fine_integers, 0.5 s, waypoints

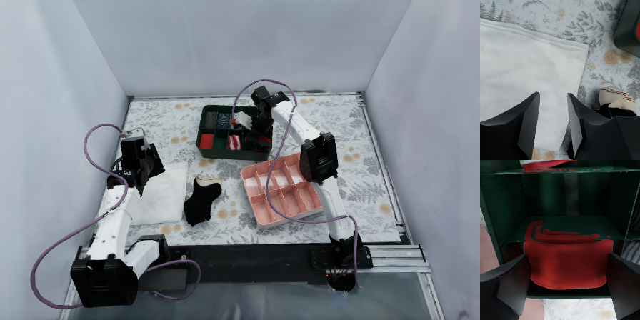R 449 -51 73, 5 35 -93, 100 -7 2, 76. L 280 328 173, 71 13 -69, 30 -95 12, 33. Camera -174 8 967, 51 3 -86, 0 -100 -3
44856,-5121,7339,-21082,-19655,-4111,7577,27957,32795,17251,-28383,-5106,-12305,3307

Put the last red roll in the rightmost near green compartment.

44694,-5213,6596,-21001,-19552,-3857,6518,27946,32830,17239,-28362,-5118,-12297,3228
